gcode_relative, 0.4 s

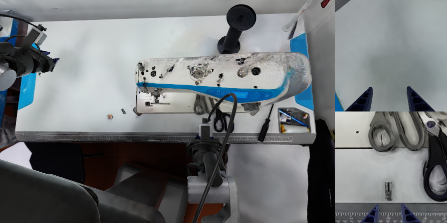R 269 -206 38, 57 17 -81, 29 -96 0, 26. L 403 417 109, 54 4 -84, -28 -93 -22, 40. Camera 208 -150 843, 13 12 -98, 26 -96 -8

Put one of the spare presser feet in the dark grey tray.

T1 G91 G1 X9.8 Y4.4 Z-15.6 A0.0 B0.0 C0.0 S25.1
